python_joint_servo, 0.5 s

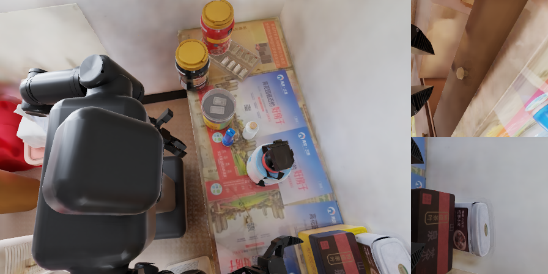R joints 1 -9 -10 -156 -18 77 3, 477 -229 263, 95 15 -28, 16 -99 0, 94. L joints 66 9 3 -120 39 10 -19, 127 170 -88, 71 -40 -58, 8 -77 64, 43. Camera 208 -77 943, 2 29 -96, 100 -7 0
right.servo_j([0.024, -0.156, -0.167, -2.719, -0.315, 1.341, 0.058])
right.gripper.move(0.094)
left.servo_j([1.156, 0.148, 0.051, -2.096, 0.683, 0.177, -0.334])
left.gripper.move(0.043)

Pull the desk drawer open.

left.servo_j([0.973, 0.247, -0.033, -2.046, 0.774, 0.215, -0.185])
left.gripper.move(0.042)
